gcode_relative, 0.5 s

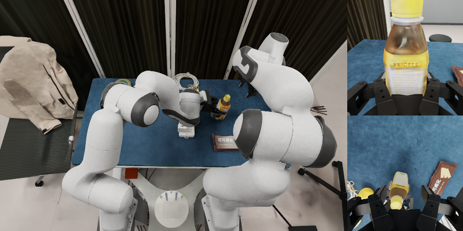R 482 -383 267, 1 10 -100, -95 -31 -4, 60. L 482 -307 102, 9 -92 -37, -100 -9 0, 53. Camera -152 -9 1118, 50 -1 -87, -2 -100 1

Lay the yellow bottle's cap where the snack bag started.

T1 G91 G1 X8.1 Y29.3 Z-2.0 A-1.3 B0.7 C-1.6 S59.6
T2 G91 G1 X-0.1 Y0.8 Z-0.8 A0.1 B-0.1 C-0.1 S12.8
